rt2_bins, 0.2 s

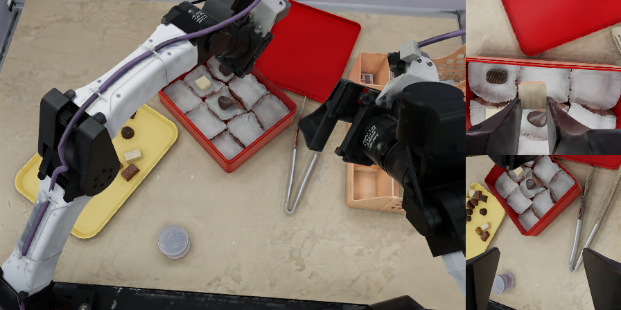R 282 -177 263, 76 34 -56, 8 -90 -43, 87. L 496 -37 109, 48 -38 -79, -65 -76 -3, 26. Camera -3 -43 808, 38 2 -92, 7 -100 1

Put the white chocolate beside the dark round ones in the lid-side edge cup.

0 128 128 128 128 128 128 0 129 127 123 129 130 126 244
